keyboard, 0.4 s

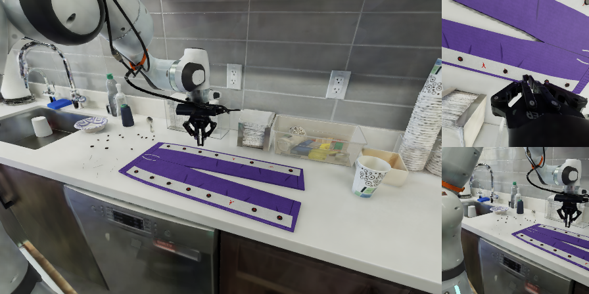R -75 423 798, 2 100 -5, -99 3 11, 13. Camera 481, 1 49 87, 100 -1 0

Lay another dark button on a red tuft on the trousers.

> d54 f3 s19 e5 x13
